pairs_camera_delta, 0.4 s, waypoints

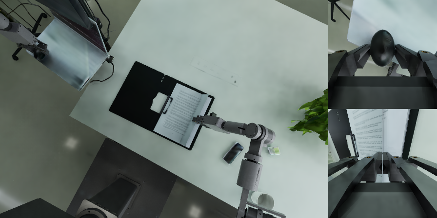R 166 59 1033, -45 -6 89, 78 46 43, 1. L -593 -276 958, 0 18 98, 99 16 -3, 52. Camera 1084, 0 -18 -98

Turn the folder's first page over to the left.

R: position x=-24 y=-23 z=-60 rotation rx=-1.5 ry=+2.8 rz=-0.7 grip=-1 | L: position x=+68 y=+53 z=-10 rotation rx=-0.1 ry=+0.3 rz=+1.2 grip=-41
